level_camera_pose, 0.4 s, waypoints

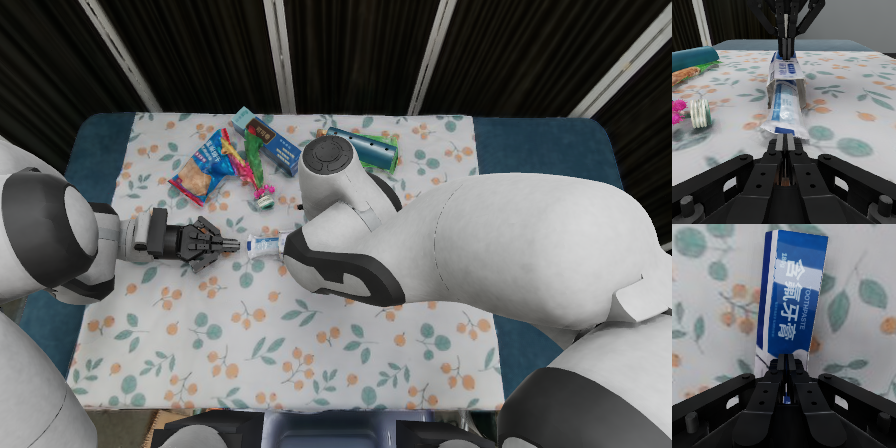R -10 774 275, 0 100 0, 15 0 -99, 1. L -229 819 269, 96 29 4, 4 0 -100, 1. Camera 843, 1 93 36, 100 -1 0
R498693319500600500515500401001 L443705317596529504504500400001

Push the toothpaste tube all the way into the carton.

R498693319500600500515500401000 L445705317595530504504499400000
